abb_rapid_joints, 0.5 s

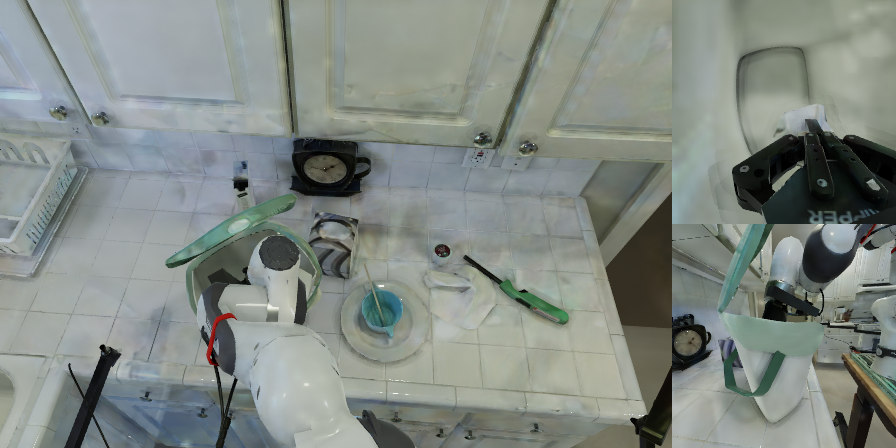R joints 20 10 7 -125 16 151 61, 549 304 103, 18 28 -94, 71 63 32, 2. Camera 62 32 1136, 57 10 -81, 18 -98 0
MoveAbsJ [20.2,10.1,7.0,-124.8,16.1,150.8,60.8], vmax, fine, tool0;
g_MoveTo 2.2;

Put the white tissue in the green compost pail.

MoveAbsJ [20.8,12.5,6.7,-121.1,14.1,150.7,64.3], vmax, fine, tool0;
g_MoveTo 0.1;
